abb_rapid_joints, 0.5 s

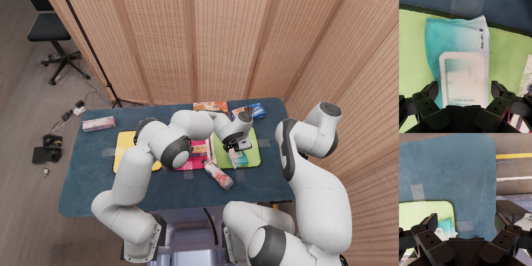R joints -12 -38 -20 -150 -13 113 22, 294 -443 309, -1 0 -100, -100 -3 1, 85. L joints -30 39 -19 -103 18 138 59, 437 -228 48, -1 1 -100, -30 95 1, 80. Camera -122 -37 1183, 50 1 -86, 3 -100 0
T_ROB_R: MoveAbsJ [-11.7,-37.5,-19.6,-149.9,-13.1,112.8,21.7], vmax, fine, tool0;
T_ROB_R: g_MoveTo 85.0;
T_ROB_L: MoveAbsJ [-30.1,38.6,-19.3,-103.2,17.7,137.9,59.2], vmax, fine, tool0;
T_ROB_L: g_MoveTo 79.9;

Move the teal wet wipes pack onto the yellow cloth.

T_ROB_L: MoveAbsJ [-30.5,38.7,-18.7,-103.7,18.0,139.5,57.7], vmax, fine, tool0;
T_ROB_L: g_MoveTo 80.0;
